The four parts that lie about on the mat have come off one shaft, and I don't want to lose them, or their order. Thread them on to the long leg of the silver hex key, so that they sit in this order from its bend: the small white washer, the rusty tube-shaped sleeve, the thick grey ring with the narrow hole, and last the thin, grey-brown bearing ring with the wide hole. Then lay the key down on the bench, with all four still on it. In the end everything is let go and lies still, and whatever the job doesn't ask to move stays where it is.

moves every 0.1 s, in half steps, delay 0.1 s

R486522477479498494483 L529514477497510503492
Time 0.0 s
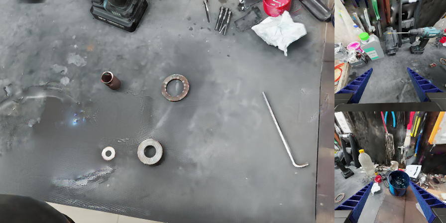C569 R541625325483530594599501517104e553631204 L357621340536558573590501456104e328591225

R471544456459496490483 L559526454493522509492
R453556437442492484465 L586540433492530512484
R447570425433490481473 L600544425490534512487
R443570422431488478460 L604550419490534512483
R445574422429490480473 L604550419491532510489
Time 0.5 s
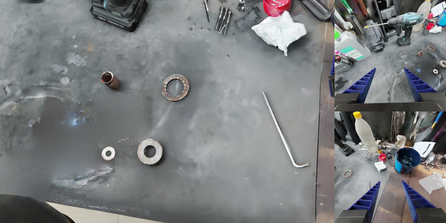C569 R530641308486575564598499522051e564618216 L378630324546566559576505435080e328591223

R445578422435490481478 L605556417490532512484
R446582420440490483491e508440598 L604558419492532512489
R443588415442492484495e491462589 L605560422490536512483
R449590415444492484500 L603564421488538513488
R453574431457492490500 L600570426489540516484
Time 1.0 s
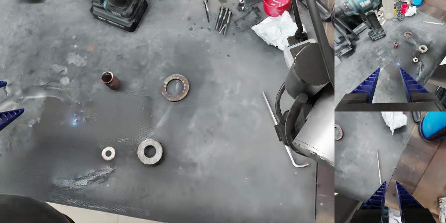C569 R516663286496599514596499529029e566607239 L404646305553576538553505415055e329591228

R465556448469496491500 L597574428489544516489
R482530474483498495500e492484529 L591582434487548517494
R496510493e510462517 L590592438486552519500e548624603
R504500501 L577578457490542512500
L553560474493526509500
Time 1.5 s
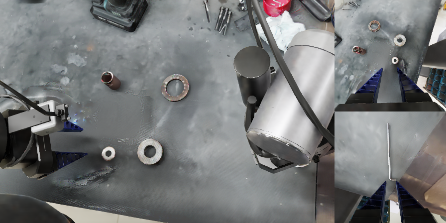C569 R512670280500600500595500531029e562607248 L426666289551586508515501401045e334598248

Re507480504 L524534490496510505500
Re507480504 L507510496
hold
hold
hold
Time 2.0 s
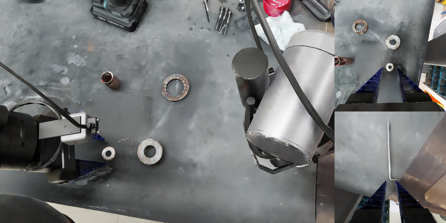C569 R512670280500600499595501531029e563605249 L429671287549587505510499401045e339606253

hold
hold
hold
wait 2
R496516507500500500490 L500512500
R490532512502500501490 L500526500
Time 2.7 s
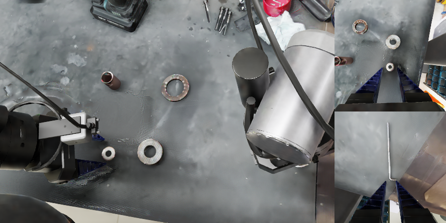C569 R512671280500600500595500531025e563604249 L429671288549587505510500401045e339606253

R491532508500500500494 L501528496
R496524501e504480509 L501522498
R500512500500500500481e509466511 L501510498498500499468
R503506497501500498481 L497506497498500501468
R502506494498500499493 L492506498499500502480
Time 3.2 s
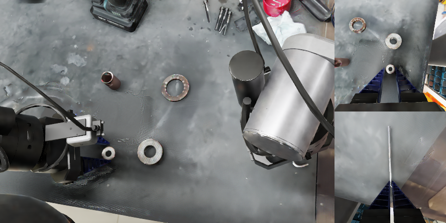C569 R510675282499600501595500530005e562603251 L430675287550586505510500400025e340608252

R500502494 L492506498499500502488
R500502494 L494504498499500502488
R500502494 L494504498499500504488
R500502494 L494506498
R500502494 L495506496
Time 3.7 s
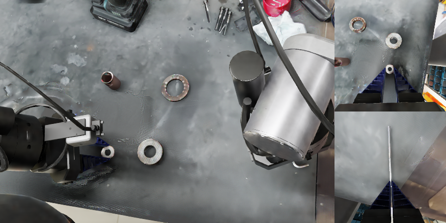C569 R510675282499600501595500530005e563602250 L430675288550587505510500400025e339608252

R499502496 L495504495
L495504495
L497506495
L497506497
L497504497
L495504496
L495504496
R498480501517492513496 L504468499492498498490
R495460505535486529496 L512430503487496496490
R482452528553482540496 L555408534488496492490
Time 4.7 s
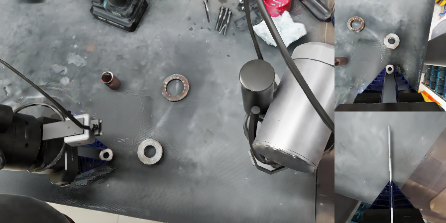C569 R509672282489599512593507536005e567598242 L430668287551586501511494401025e343607257

R465458542560478546496 L590412548486496492490
R454474553562476547496 L611418554484496491490
R444488565564476547496 L611426554484496491490
R441496569563478549496 L613428555484496491490
R447500568561480550496 L613428555484496491490
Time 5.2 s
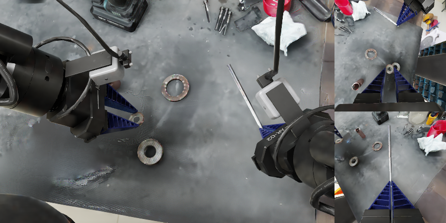C569 R495664297443564552576517562005e576586222 L456649299557582490514478403025e362606277

R463506550543486537496 L611426554484496491490
R488504534526494518496 L564456533491498495490
R485502529525492515496 L564456533490498497490
R486496521518492511496 L564448531487496496490
R498504508504496501496 L562434532488496492490
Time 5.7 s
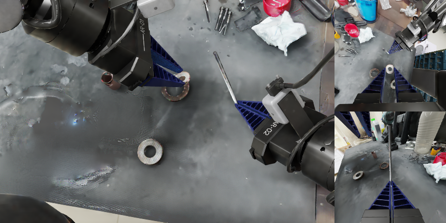C569 R489666305427535559567516573005e574591227 L477635309561577482515467407025e382601289

R500496506 L526464520493498496490
R501496504 L510486507
R501496504
R499496504 L502496499
R499496502 L502496499
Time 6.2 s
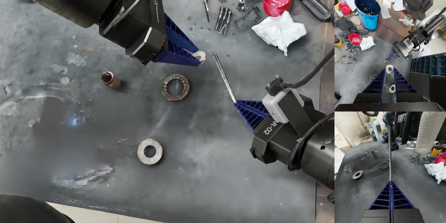C569 R489665305427535559567515573005e574592229 L480631312562576481516464408025e389597291

R499496502 L503496497
hold
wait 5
L517510521
L536522543
L524518534
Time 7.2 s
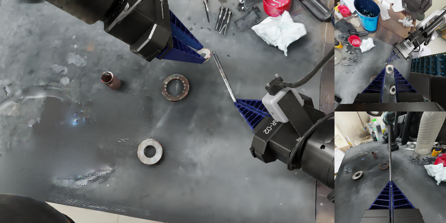C569 R489665306427535559566515573005e574592229 L484632315563575480514464408025e392597291

L504508514
L496502505
L497502503
L497502503
L497502503
L499502504
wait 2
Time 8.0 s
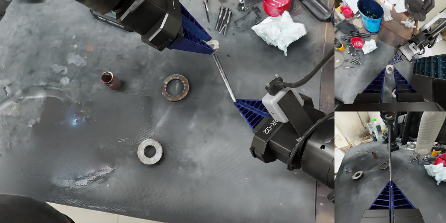C569 R489665306427535559566515573005e574592229 L485633317563575480515463408025e395596292

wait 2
L501508496
L504514495498500499490
L505520491
L504520493
L507542483
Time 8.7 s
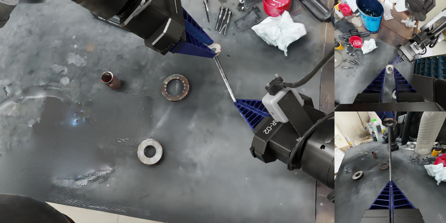C569 R489665306427535559566515573005e574592229 L485636316563575480515463409025e395599291

L513562475
L514580465
L517584463
L514578466
L513566470
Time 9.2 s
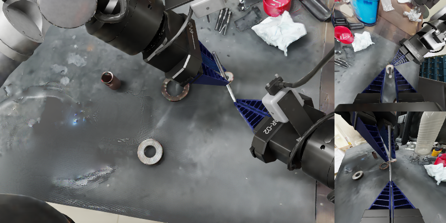C569 R489665306427535559566515573005e574592229 L489655309563575480515463408025e394608288

L507538483500500500519
L503514490500500500519
L503500497501500498514
hold
hold
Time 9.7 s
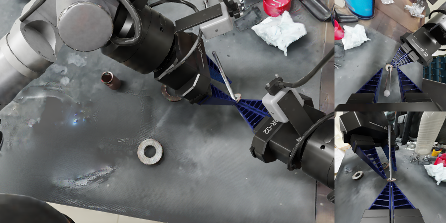C569 R489665306427535559566515573005e574592229 L490660307563575480515463408043e392612286

hold
hold
L460504493
L421508484
L386504499507494506500
L371494513514490510500
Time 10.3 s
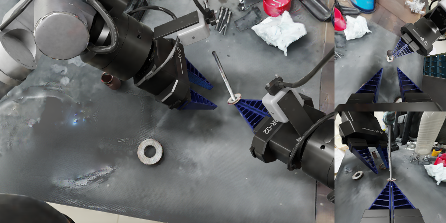C569 R489665306427535559566515573005e574592229 L476661306562577483518465408043e381612283

L367486535523486515500
L372484543527484516500
L372490547529482516500
L372502549528482518500
L396510537521486514500
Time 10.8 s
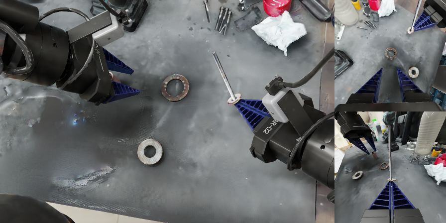C569 R489665306427535559566515573005e574592229 L441659318550586511535491407043e357607275

L421514528516488511500e458498463
L461510514509494505500e481506478
L489504501
hold
hold
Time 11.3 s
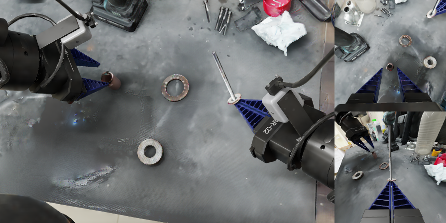C569 R489665306427535559566515573005e574592229 L431661322546587520540499409043e350606269

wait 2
L500516500
L502532501
L501540496
L501536498
L498522499498500501467
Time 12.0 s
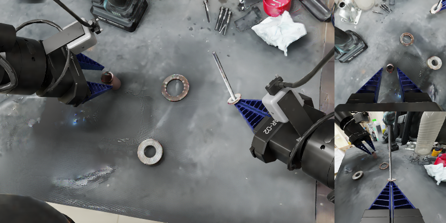C569 R489665306427535559566515573005e574592229 L432667322546587520540500408043e350608268

L498510499498500501467
L500502500500500500479
L501502498500500500486
L501502498500500500486
L501502498498500499486
L500502500
L508462500493500496490
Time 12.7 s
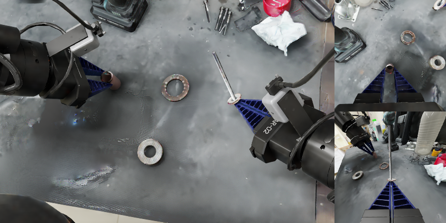C569 R489665306427535559566515573005e574592229 L431668322546587519540500408025e352608270

L517422499487500494490
L553394511488502492490
L585392514486502490490
L607394512485504487490
L607400512482504489490
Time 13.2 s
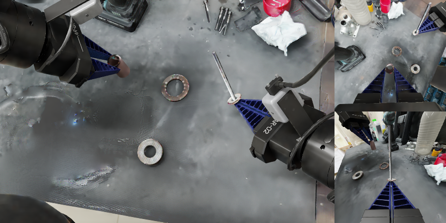C569 R489665306427535559566515573005e574592229 L447646322552585506538483409025e363601280

L609402510482502491490
L609404510482502491490
L604428500484502491490
L596452492486502492490
L582478484487502494490
